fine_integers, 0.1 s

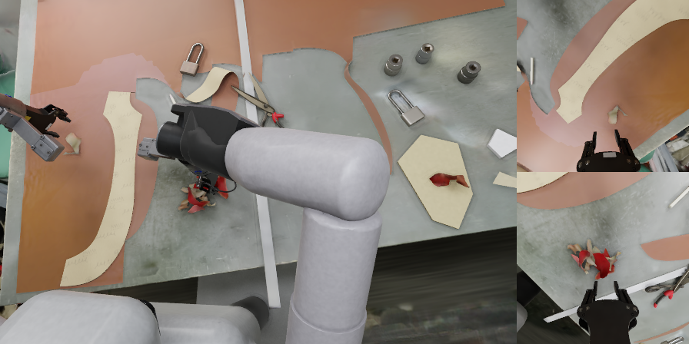R 362 4 62, 1 -1 -100, 95 -30 1, 39. L 495 430 92, 19 1 -98, -75 65 -14, 43. Camera 148 -206 852, 28 14 -95, 4 -99 -13
36203,408,6184,25225,18517,50,3864,49469,42975,9196,-12397,26877,-1103,4278

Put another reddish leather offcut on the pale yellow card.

36172,1386,5013,24369,19778,-4,4398,49471,42993,9190,-12399,26872,-1092,4288
